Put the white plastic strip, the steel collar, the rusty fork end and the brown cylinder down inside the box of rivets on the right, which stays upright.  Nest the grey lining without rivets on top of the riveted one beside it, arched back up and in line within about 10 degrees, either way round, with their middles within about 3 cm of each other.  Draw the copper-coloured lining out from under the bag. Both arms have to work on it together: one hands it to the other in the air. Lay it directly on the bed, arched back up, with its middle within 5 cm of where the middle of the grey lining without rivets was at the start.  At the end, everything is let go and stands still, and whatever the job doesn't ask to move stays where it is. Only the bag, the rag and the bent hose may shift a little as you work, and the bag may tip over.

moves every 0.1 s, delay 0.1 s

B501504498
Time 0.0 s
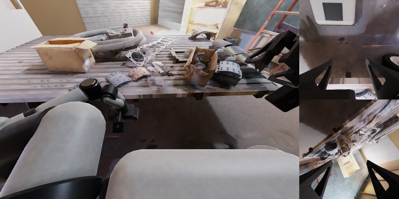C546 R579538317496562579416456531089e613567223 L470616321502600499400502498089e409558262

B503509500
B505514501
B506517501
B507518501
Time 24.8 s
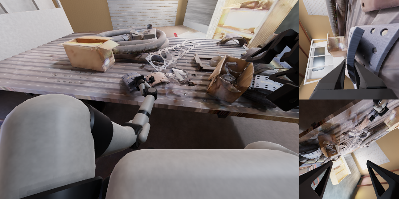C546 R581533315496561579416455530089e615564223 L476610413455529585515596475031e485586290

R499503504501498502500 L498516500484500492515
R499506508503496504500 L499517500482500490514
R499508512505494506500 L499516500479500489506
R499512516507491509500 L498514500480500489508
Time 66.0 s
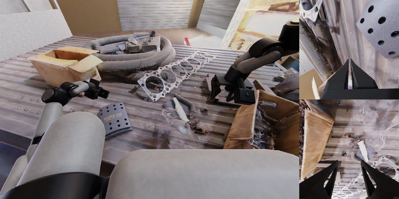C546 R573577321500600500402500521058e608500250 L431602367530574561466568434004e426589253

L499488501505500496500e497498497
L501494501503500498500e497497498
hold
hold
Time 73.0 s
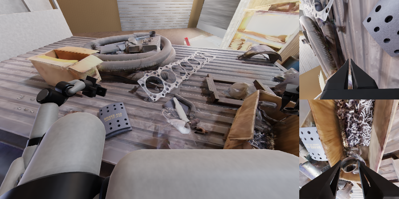C546 R642583307514598485434520572043e612504242 L432600367532571563468571437004e426589252

R506510495
R501506499
R500502499
hold
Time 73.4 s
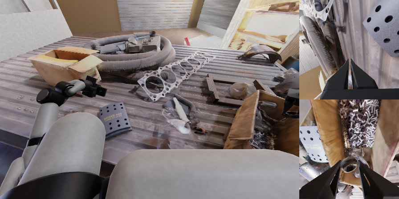C546 R643586306514598485434520572043e613505242 L432600367532571563468571437004e426589252

hold
R502507498
R503513497
R505528495
R506540493
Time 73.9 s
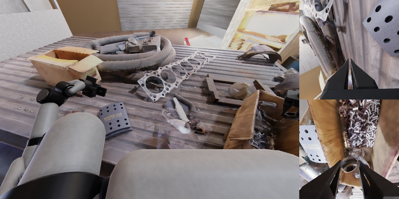C546 R645590306514598487434519573043e613506244 L432600367532571563468571437004e426589252

R505552489
R504555491
R503552492
R504549492
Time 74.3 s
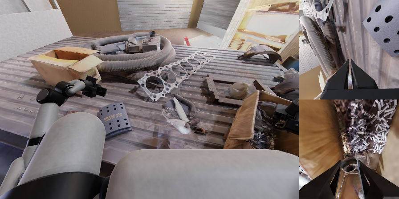C546 R647610303514598487434519572043e614511249 L432600367532571563468571437004e426589252

R506538493
R504529494
R502519497
R501513498
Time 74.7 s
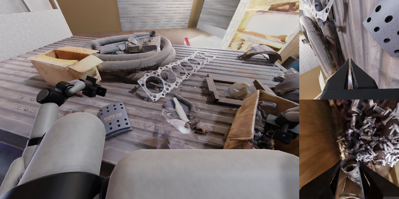C546 R649622301514598486434520572043e615515253 L432600367532571563468571437004e426589252

R501507499500500499514
R501504500500500499511
R501502500500500500510
hold
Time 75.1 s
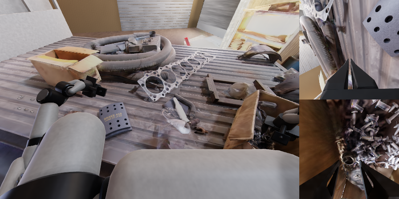C546 R649624301514598486434520573052e616516254 L432600367532571563468571437004e426589252

hold
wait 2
R498495501
R498488502
R496474503
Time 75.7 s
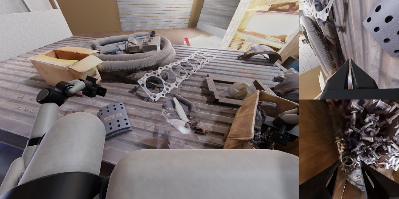C546 R649623301514598486434520572052e615515253 L432600367532571563468571437004e426589252

R495461505
R494451508
R494447508
R493444510
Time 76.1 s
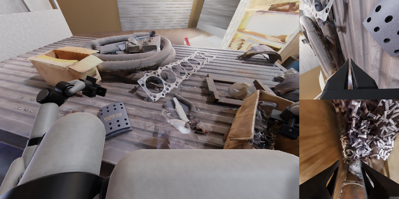C546 R647607302514598484434521572052e614510248 L432600367532571563468571437004e426589252

R493443511
R485449509501502500500
R479455509501503500500
R465468509502507500500
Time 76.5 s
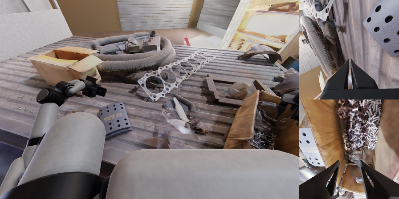C546 R641587306513598484436520574052e612505241 L432600367532571563468571437004e426589252

R456479508503511500500
R444490505503513501500
R440494505504515501500
R436497506504515501500
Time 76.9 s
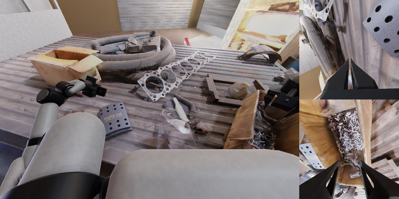C546 R620583310510599487451516585052e611502234 L432600367532571563468571437004e426589252

R436497506503515501500
R436503505503516501500
R435509505503517501500
R439522505504519502500
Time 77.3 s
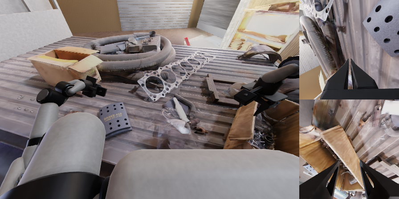C546 R595585312507599490473512596052e610502235 L432600367532571563468571437004e426589252

R444531506505521502500
R456544503504522502500
R464555499503521502500
R478555496501518502500
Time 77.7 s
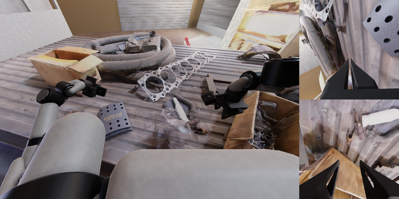C546 R578600316503600499506501600052e610504248 L431600367532571563468571437004e426589252

R484550495500514502500
R492539498501511501500
R497534498501510501500
R499522497500507501500
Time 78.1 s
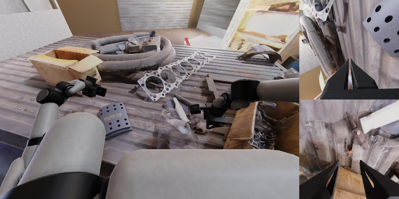C546 R573617315500600500521500598052e611512261 L431600367532571563468571437004e426589252

R500514498500504501500
R499505499
hold
hold
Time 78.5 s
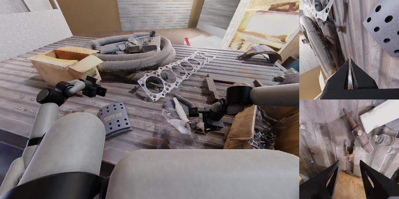C546 R574621314500600500524500597052e611515263 L431600367532571563468571437004e426589252

hold
R499505500
R500509500
R500517500
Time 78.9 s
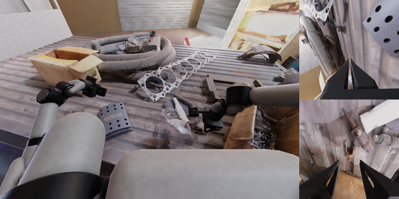C546 R574622314500600500525500597052e611517264 L431600367532571563468571437004e426589252

R498521500
R498523500
R497522500
R498516502
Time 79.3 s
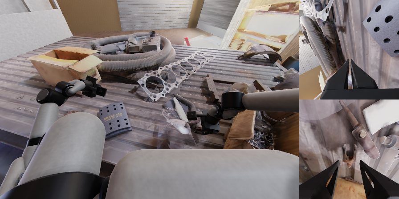C546 R574631314500600500525500597052e611521267 L432600367532571563468571437004e426589252

R498511501
R498505501
R499501501
R499500502500500500460
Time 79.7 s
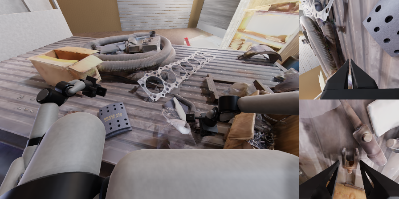C546 R574634314500600499525501597052e611523269 L431600367532571563468571437004e426589252

R499499502500500500460
R499499502500500500461
R499499501500500500467
R500499501500500500467
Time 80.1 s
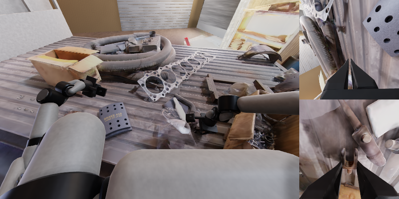C546 R574634315500600500525501597034e611523270 L432600367532571563468571437004e426589252

R499500501500500500467
R500500501
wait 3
R500493500501499500490
R500487500501497500490
R501471499501494500490
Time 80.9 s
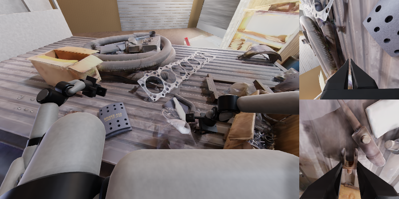C546 R574632315500600500524500597033e611521267 L432600367532571563468571437004e426589252

R500457500502491501490
R502442500503487501490
R505433500504485500490
R513430499505484500490
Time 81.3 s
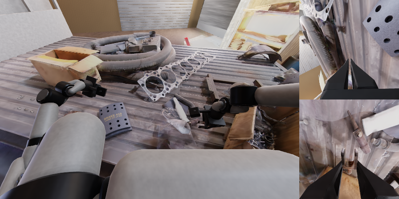C546 R574612315498600502507498600033e611510254 L431600367532571563468571437004e426589252

R520432498506482501490
R538442494506481501490
R548449491506480501490
R562466488504482500490
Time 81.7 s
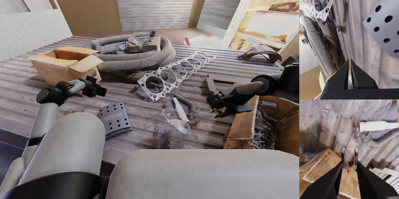C546 R584588313494599509476490597033e610503231 L431600367532571563468571437004e426589252

R568478487504483500490
R568489487504484500490
R567497486504485501490
R564502487503485501490
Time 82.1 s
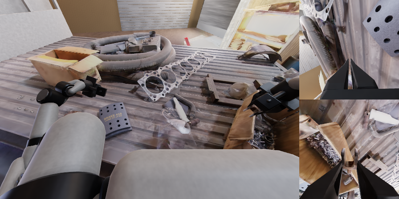C546 R612581310491599514453483587033e609504222 L432600367532571563468571437004e426589252

R562503487502485501490
R549503491502486501490
R541504492501489501490
R528508494500491501490
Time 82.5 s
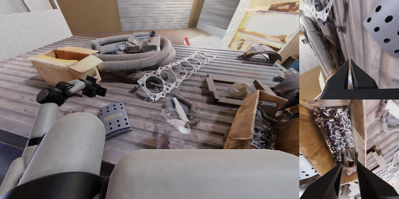C546 R635581306488598516438480576033e611503229 L432600367532571563468571437004e426589252

R519511497500493501490
R507513498500496502490
R500512499
R498507499
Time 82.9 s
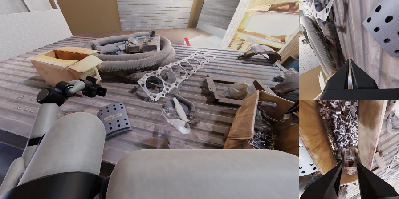C546 R640585306486598516434479572033e612504235 L432600367532571563468571437004e426589252

R499504499
R499502499
R499502499
R499502499
R499502499
hold
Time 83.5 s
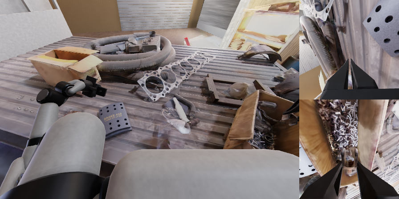C546 R640585306486598516434479572033e612504236 L432600367532571563468571437004e426589252

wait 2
R499506500
R498512502
R495527503
R492538505
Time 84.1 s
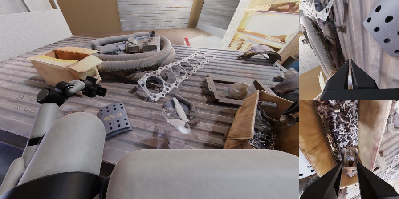C546 R641590307487598518435478573033e613505238 L432600367532571563468571437004e426589252

R490549506
R489553507
R489550506
R490546505
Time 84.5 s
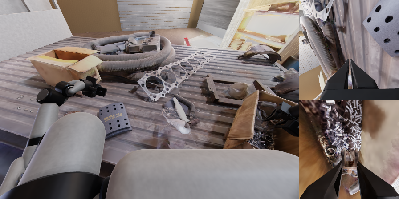C546 R638609310487598517435478572033e614510246 L432600367532571563468571437004e426589252

R493535504
R494527502
R498517501
R500512500
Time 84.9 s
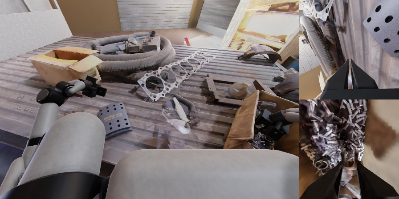C546 R634621312485598517434478572033e615514252 L432600367532571563468571437004e426589252

R501506500500500499514
R500502500500500500512
R500500500500500500511
hold
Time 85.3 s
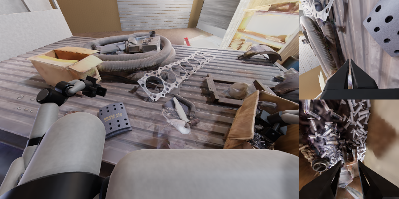C546 R635622312486598517434478572043e615515253 L432600367532571563468571437004e426589252

hold
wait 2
R501494498
R501489497
R504474494
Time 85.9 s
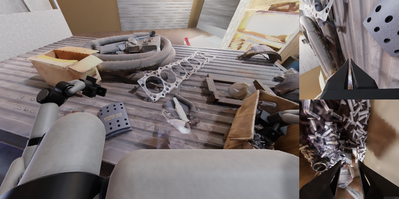C546 R635621312486598517434478572043e615514251 L432600367532571563468571437004e426589252

R507460493
R509449493
R508446492
R507443494
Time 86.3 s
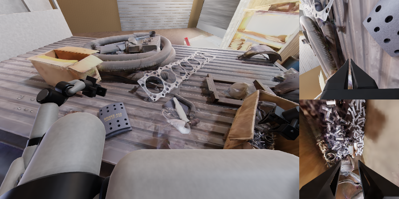C546 R638605307486598515434480572043e614509244 L432600367532571563468571437004e426589252

R506444495
R498452500501498499500
R489460504500497499500
R474474512500494499500
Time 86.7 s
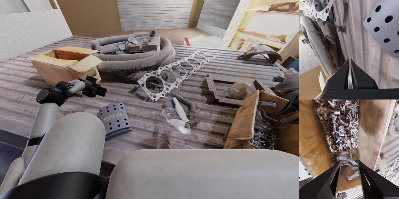C546 R638586306487598515433481572043e612504236 L432600367532571563468571437004e426589252

R460483520500491499500
R448492527500489498505
R442495533500489498506
R438499532499488498506
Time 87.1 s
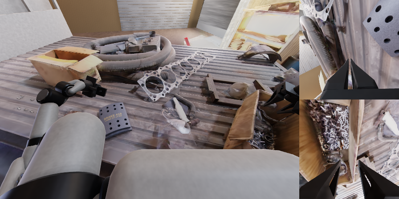C546 R619582316487598513424482562048e611503237 L432600367532571563468571437004e426589252

R440499531499488498500
R439498531499487498500
R439498532499487497500
R438498532500488497505
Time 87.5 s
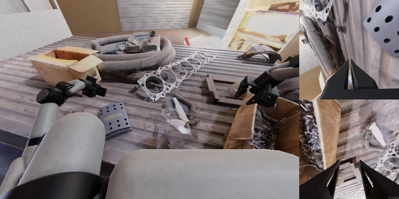C546 R593583330489599509413486548051e609502250 L432600367532571563468571437004e426589252

R437497532500488498505
R439501530499487498505
R439504531499486497500
R443518528498483496500
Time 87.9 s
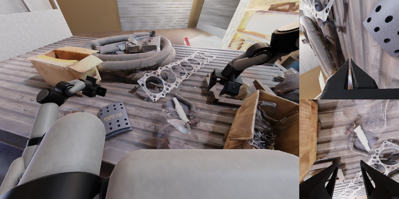C546 R572582341491599508406489533057e605504265 L432600367532571563468571437004e426589252

R445528527498480496500
R456543520497477495500
R463553514497476496500
R475555507497479497500
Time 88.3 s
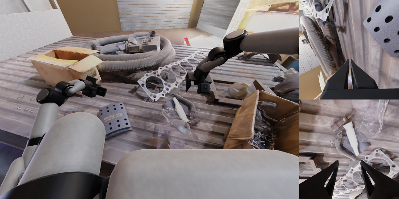C546 R554596352496600504400496504057e597513283 L431600367532571563468571437004e426589252

R484552502497482497500
R492541500498486498505
R496533499498489499505
R497521498498492499500
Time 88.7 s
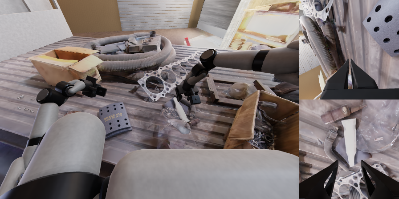C546 R551614353500600502401500483061e592524293 L431600367532571563468571437004e426589252

R497513499499495500500
R497505500
hold
hold
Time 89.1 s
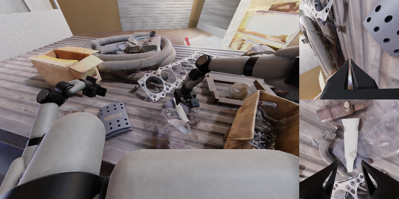C546 R550618352500600501402500479061e591528294 L431600367532571563468571437005e426589252

hold
hold
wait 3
R500503503
R499507506
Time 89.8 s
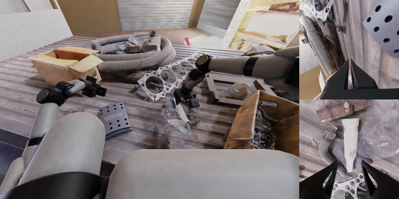C546 R551618353500600501402500479061e590529295 L431600367532571563468571437005e426589252

R496516509
R493524509
R494526504
R496524499
